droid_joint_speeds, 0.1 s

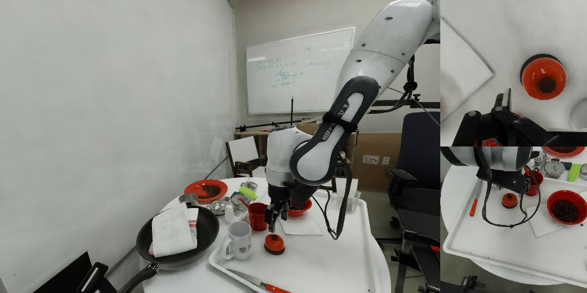R joints -4 28 6 -127 -4 155 16, 550 28 96, 1 3 -100, 21 98 3, 85. Camera 406 559 528, 55 -80 -25, -83 -55 -7

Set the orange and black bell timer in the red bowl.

[0.05, 0.07, -0.02, 0.04, -0.01, 0.03, 0.07, 0.04]
